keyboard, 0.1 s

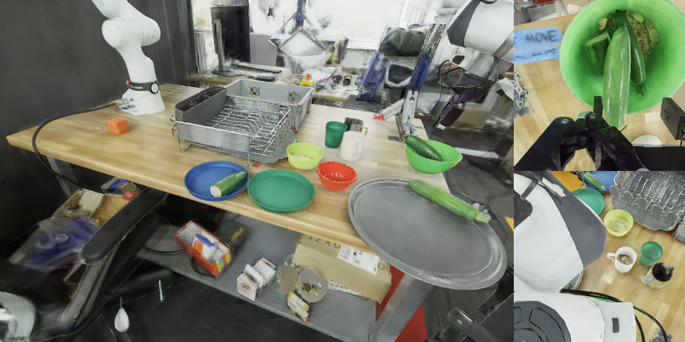R 558 301 706, -19 98 10, -54 -2 -84, 59. Camera 436, 1 55 83, 100 -2 0

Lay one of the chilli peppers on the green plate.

> a2 f10 w1 x1
